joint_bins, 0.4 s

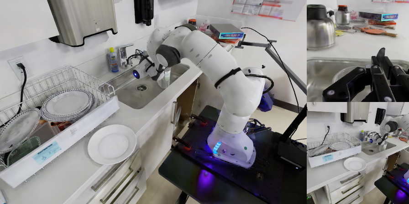R joints 3 60 -27 -84 -83 119 -40, 648 -442 103, 1 -100 -6, -100 -1 1, 15. Camera -15 604 686, 45 -62 -64, -81 -59 0

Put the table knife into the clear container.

128 134 128 132 128 127 130 1
